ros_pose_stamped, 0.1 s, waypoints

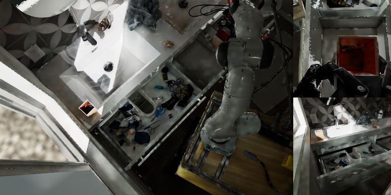R 214 -559 46, 14 46 -88, 95 -32 -2, 72. Camera 266 345 1240, 14 -26 -95, -88 -48 0
pose: {position: {x: 0.2144, y: -0.5593, z: 0.0459}, orientation: {x: -0.789, y: -0.564, z: -0.194, w: 0.151}}
gripper: {position: 0.0715}

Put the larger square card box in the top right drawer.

pose: {position: {x: 0.1792, y: -0.5783, z: -0.0441}, orientation: {x: -0.791, y: -0.564, z: -0.190, w: 0.140}}
gripper: {position: 0.0320}
